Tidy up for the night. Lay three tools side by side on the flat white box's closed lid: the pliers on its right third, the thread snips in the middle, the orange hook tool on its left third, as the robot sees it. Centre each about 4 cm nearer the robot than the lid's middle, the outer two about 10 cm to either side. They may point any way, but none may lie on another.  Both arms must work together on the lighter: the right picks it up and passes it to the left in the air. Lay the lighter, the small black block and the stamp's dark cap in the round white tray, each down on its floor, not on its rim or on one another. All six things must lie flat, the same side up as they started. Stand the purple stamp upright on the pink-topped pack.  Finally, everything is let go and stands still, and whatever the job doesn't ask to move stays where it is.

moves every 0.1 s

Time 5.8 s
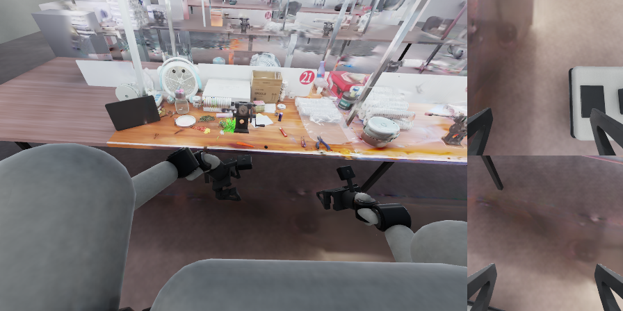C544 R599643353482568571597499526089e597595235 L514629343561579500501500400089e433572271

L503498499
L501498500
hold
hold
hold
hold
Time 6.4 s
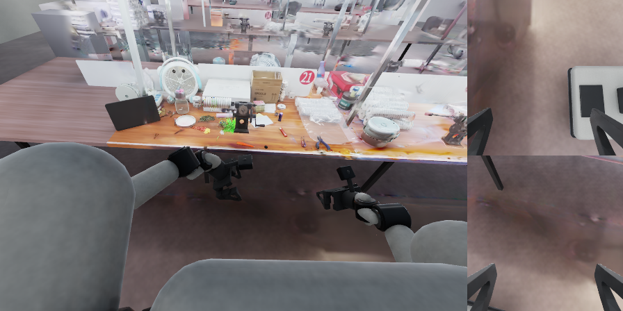C544 R599643353482568571597499526089e597595235 L514629343561579499500499400089e433572271

B505500500
B510501500
B515502500
B518502500
B519502500
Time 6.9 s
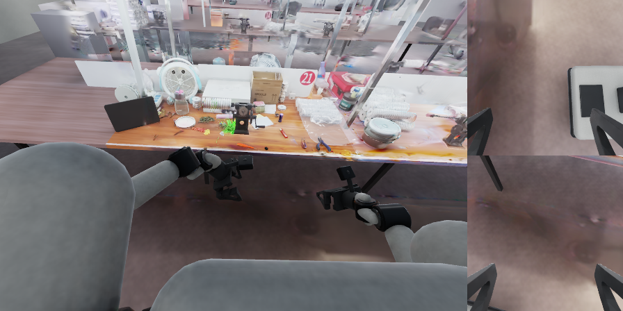C545 R595650354483568571597500524089e592602235 L511636345561579498498500400089e428579274

B519503500
B519503500
B519503500
B519503500
B519503500
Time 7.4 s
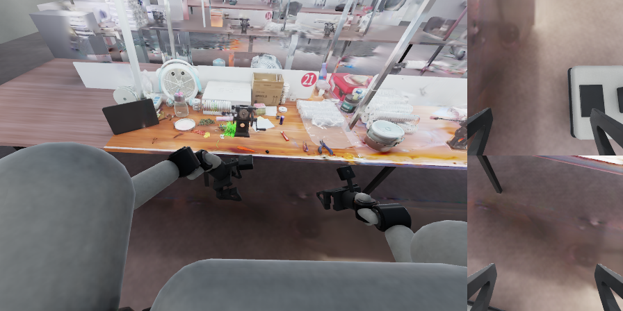C546 R598651353483568571597500524089e594602235 L513637344561579498498500400089e431580274

B519503500
B519503500
B520503500
B520503500
B520503500
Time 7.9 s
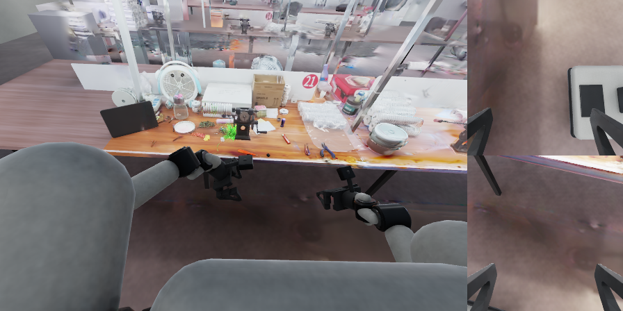C546 R593651351483568571597500523089e589603233 L509637343561579497496500400089e426580274

B519503500
B519503500
B519503500
B519503500
B519504500
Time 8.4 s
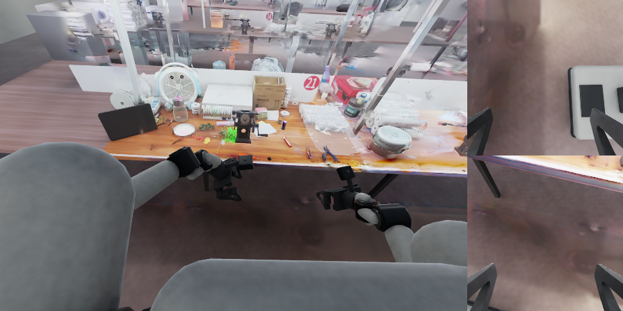C546 R594651354483568571597500524089e591602236 L510636345561579498497500400089e428579275

B519504500
B519504500
B519503500
B520503500
B520503500
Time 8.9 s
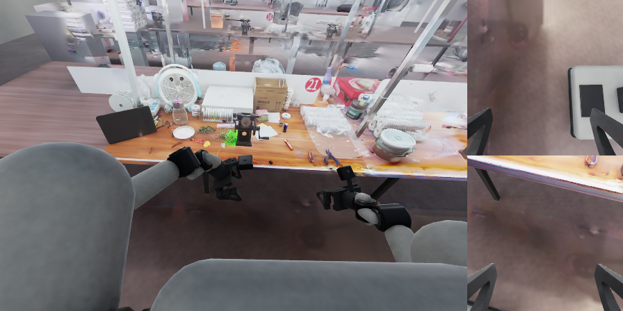C545 R595648358483568571597500524089e592599240 L511633349561579498498500400089e428577279

B520503500
B519503500
B519503500
B519503500
B519503500
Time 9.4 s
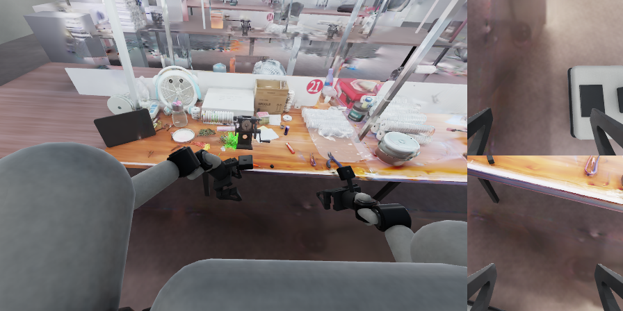C545 R595650348483568571597500523089e590601230 L510635340561579497496500400089e427578271

B519503500
B519503500
B519503500
B519503500
B519503500
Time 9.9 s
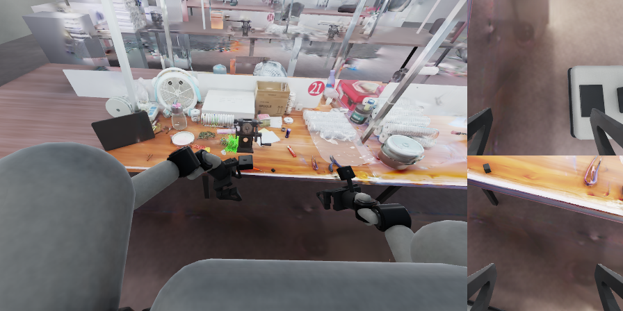C545 R597650353483568571597500524089e593601235 L512635345561579498497500400089e430579275

B519503500
B520503500
B520503500
B520503500
B519503500
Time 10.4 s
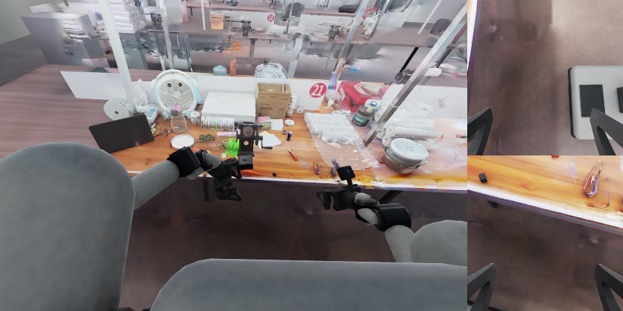C545 R600646354483568571597500523089e596598236 L516632346561579498497500400089e433575276

B519503500
B519503500
B519504500
B519504500
B519504500
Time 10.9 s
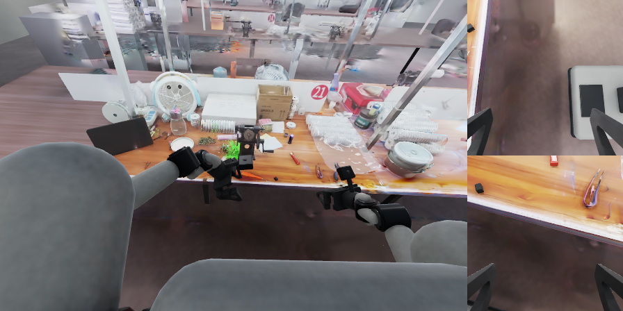C545 R598645354483568571597500524089e594596236 L514630346561579498497500400089e431573276

B519503500
B519503500
B520503500
B520503500
B520503500
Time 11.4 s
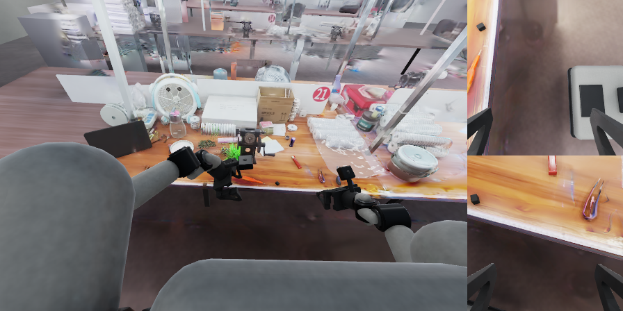C545 R594646356483568571597500523089e591597238 L510631347561579498497500400089e427574278

B519503500
B519503500
B519503500
B519503500
B519503500
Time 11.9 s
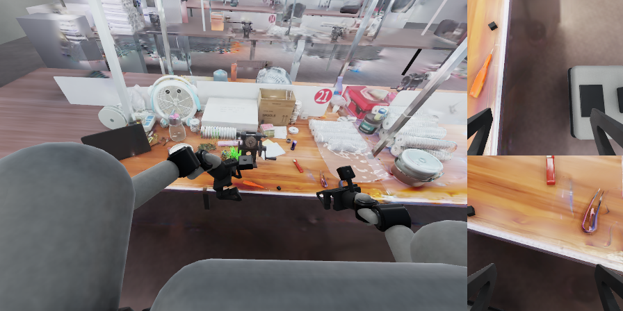C545 R599648351483568571597500524089e595599233 L514633342561579498497500400089e432577273

B519503500
B519503500
B519503500
B520503500
B520503500
